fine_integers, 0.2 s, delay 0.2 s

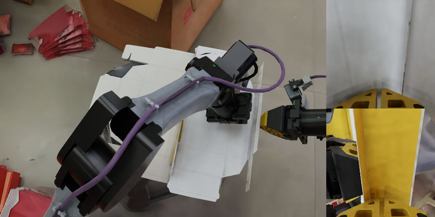R 344 -198 45, 8 84 -54, -8 -53 -84, 0. L 360 -151 10, -6 -51 -86, -9 -85 52, 0. Camera 118 7 700, 34 4 -94, 10 -99 0
34369,-19784,4472,-21367,1347,-371,0,35951,-15133,952,25943,-1419,-432,0

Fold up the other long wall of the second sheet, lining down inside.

34917,-18682,3874,-21349,1421,-587,0,35536,-14669,65,26175,-1441,-729,0
